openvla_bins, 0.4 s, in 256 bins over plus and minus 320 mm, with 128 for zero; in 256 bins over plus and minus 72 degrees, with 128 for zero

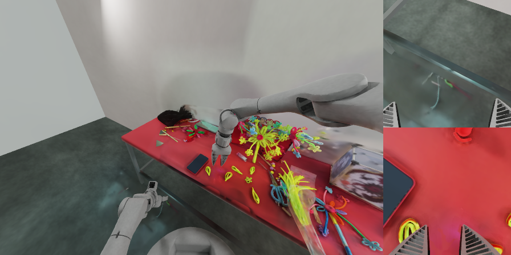R 164 229 742, -2 81 58, 100 3 -1, 41. L -230 474 793, -4 44 90, 100 5 2, 119. Base. Camera 646, 3 -83 -55

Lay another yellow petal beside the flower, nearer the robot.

107 135 124 125 128 129 91 128 128 128 128 128 128 253 128 128 128
